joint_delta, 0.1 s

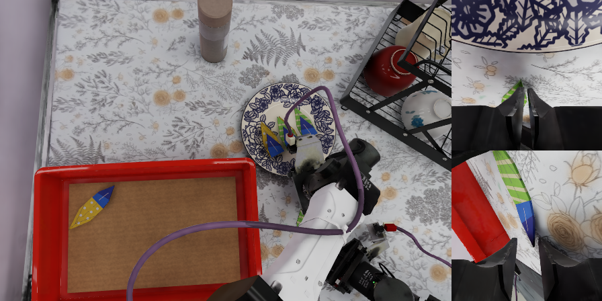R joints 57 82 17 25 3 94, 154 -10 21, 45 61 -65, -40 -51 -76, 28. L joints -45 128 100 -61 1 -61, 273 -5 15, -1 -1 -100, 29 -96 1, 6. Camera 294 213 723, 13 -5 -99, 2 -100 5

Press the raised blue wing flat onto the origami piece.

R469488551406488483499 L500518475523493510499
